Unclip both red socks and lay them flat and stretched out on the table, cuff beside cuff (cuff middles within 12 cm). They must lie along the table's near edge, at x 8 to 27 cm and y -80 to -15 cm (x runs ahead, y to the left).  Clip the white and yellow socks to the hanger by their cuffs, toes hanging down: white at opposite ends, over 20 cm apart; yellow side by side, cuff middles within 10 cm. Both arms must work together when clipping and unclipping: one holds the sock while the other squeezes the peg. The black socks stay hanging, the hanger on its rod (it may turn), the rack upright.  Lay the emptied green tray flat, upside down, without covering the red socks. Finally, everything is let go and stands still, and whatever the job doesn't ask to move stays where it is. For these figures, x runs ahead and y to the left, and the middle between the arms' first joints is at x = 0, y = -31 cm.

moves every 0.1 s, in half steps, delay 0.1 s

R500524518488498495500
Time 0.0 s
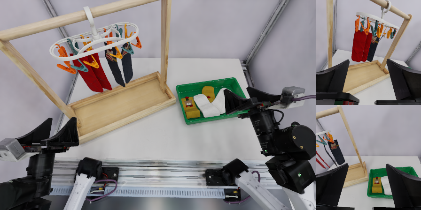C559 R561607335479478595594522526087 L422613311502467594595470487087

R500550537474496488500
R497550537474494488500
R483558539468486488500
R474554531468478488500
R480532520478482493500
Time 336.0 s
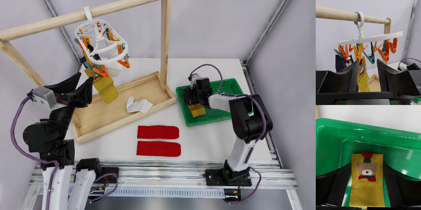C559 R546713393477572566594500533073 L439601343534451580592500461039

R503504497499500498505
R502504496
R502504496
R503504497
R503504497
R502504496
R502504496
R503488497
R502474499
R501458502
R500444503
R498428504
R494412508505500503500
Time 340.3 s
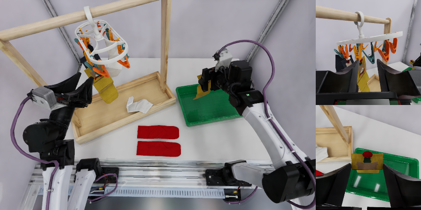C559 R552645380466537586593498538073 L439601343534451580592500461039

R500504506
R500510503
R500512503
R503512503
R503512503
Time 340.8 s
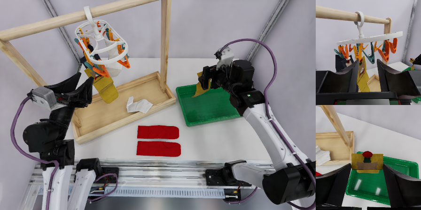C559 R551644380465535587593499538073 L439601343534451580592500461039

R503512503
R501508502
R503506500
R502504499
hold
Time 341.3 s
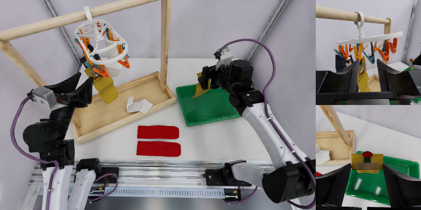C559 R551645380465536586593499538073 L439601343534451580592500461039

hold
R474498485507492505500
R447492469515486508500
R436490463518482511500
R422486453523478514500
R419474456527478516500
R426478461526480515500
R422476459527478516500 L502498506
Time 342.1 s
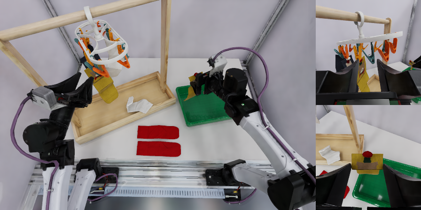C559 R537644373452524584587500550073 L439601343534451580592500461039

R424474458529480518500 L504496510
R431478460526482517500 L503496513
R428474459527480519500 L503494519500498500505
R428470462527482522500 L503488519502498499505
R432474464526484520500 L502484514
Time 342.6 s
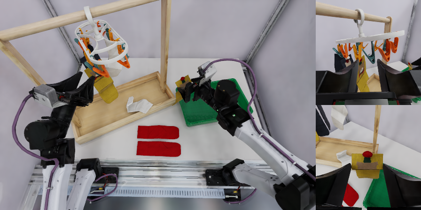C559 R523641366438509578579500562073 L440602346535453581592498460043

R428472462524482522500 L501480513506496500500
R424474465525482523500 L502474511508496501500
R431480470521484521500 L502472509510498502500
R424488471520484523500 L504472510510498502500
R424486471518484524500 L504470510510496502500
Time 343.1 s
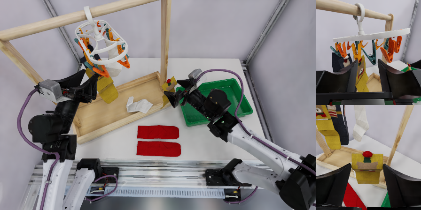C559 R509637360429493570570500571073 L441603349535454582591497460043

R428482472518486524500 L505468509511496501500
R427482471519484525500 L507466508511498501500
R427478468519484525500 L502464509511496501500
R430480468518484527500 L501462507511496501500
R429478467518482527500 L504462507513496499500
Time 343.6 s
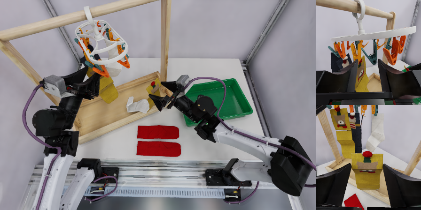C559 R493634355423477559561500580073 L442604353535455582592497460043

R427470468519482528500 L507462508513498499500
R437462470519486528500 L505462506513498499500
R431450472521484530500 L504462507511496501500
R428438475522484534500 L504462507514496501500
R440442480519488531500 L504460505514498501500
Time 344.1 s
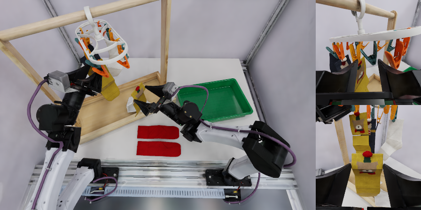C559 R478635351420464548552500586073 L444604357534456583592497460043

R436450481516488528500 L503462497514498501494
R433452484515488529500 L503462492513498499494
R444454488512490526500 L502460487513498499495
R442462492511490525500 L504462486513498499492
R444468493508490522500 L501462486511498501494
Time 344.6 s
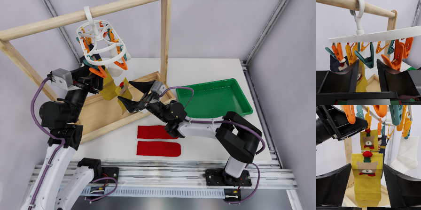C559 R464628351424448538545499589073 L445604358534455583592497460037

R438462496510490523500 L503462485511498501489
R438470496509490519500 L502462487511498501491
R457484493506492513500 L502466487511498501492
R465486496504494510500 L502468487510498499490
R470488497504494510500 L502468487510498499491
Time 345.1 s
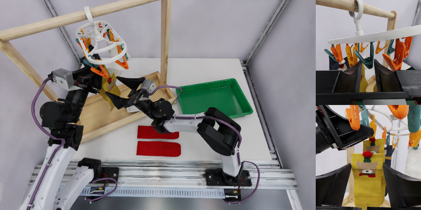C559 R453623353429437532542499591073 L446604358534455582592498460024

R468488496502494509500 L502468487510498499494
R471496494501496504500 L501468489508498501494
R472502492500496503500 L499468487510498502504
R473500494 L499468487508500501500
R473500497500496503500 L499468487508500501500
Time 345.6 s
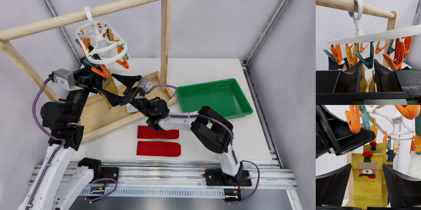C559 R450620354432432529541498591073 L446603358534455582592498461024

R473502500 L501472489508500501500
R473504500500496503500 L501482492506500500500
R478506496 L500494497
R481508493
R486510491
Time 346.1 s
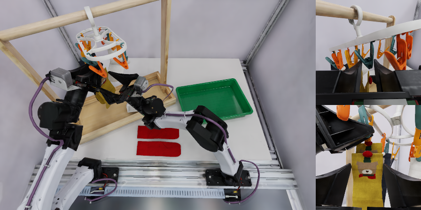C559 R447619355434430528541498591073 L446600357534452581592499461024

R488506489
R488506489
R488506489
R489506491
R492508497
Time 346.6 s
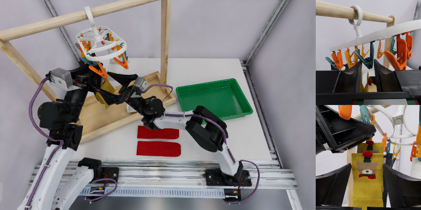C559 R446619354434430527540498592073 L446600357534452581592499461024

R496508501
R498506504
R498504504
R498504504
R498504504
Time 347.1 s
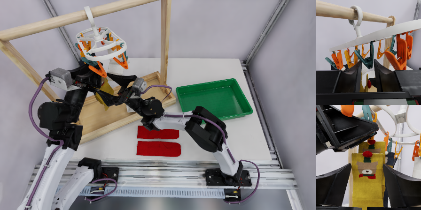C559 R446619353434430527539499592073 L446600357534452581592499461024

R498504504
R500502503
hold
hold
hold
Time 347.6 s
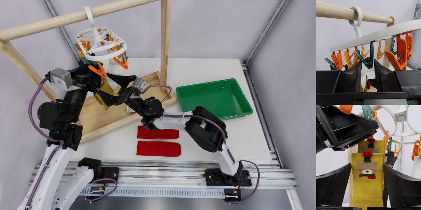C559 R445620354433431528539499592073 L446600357534451581592499461024

hold
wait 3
L498500501500500500514
L496500501
L496498501
L495502504497500500493
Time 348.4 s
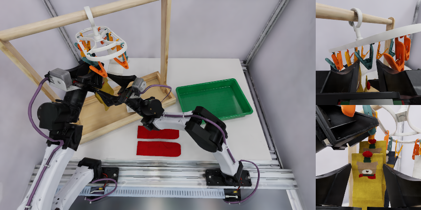C559 R445620354433431528539499592073 L446599356534450580592500461036

L494502505497500500495
L491502505
L492500507
L492500507
L494498505496502498506
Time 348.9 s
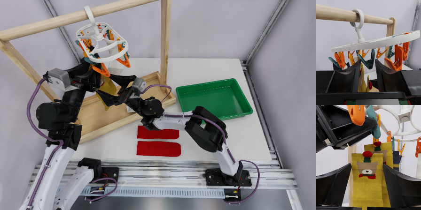C559 R445620354433431528539499592073 L445599357534450580592500462031

L494496502497502500506
L494494502497500500507
L494494502
L495494504
L495498504
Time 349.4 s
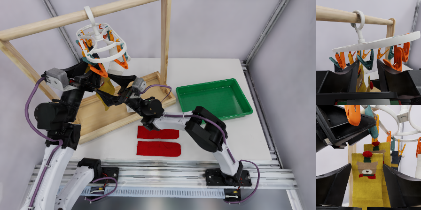C559 R445620354433431528539499592073 L444598356534450579592501461039

L495498504
L495498504
L497500505
L498500504
L500506506
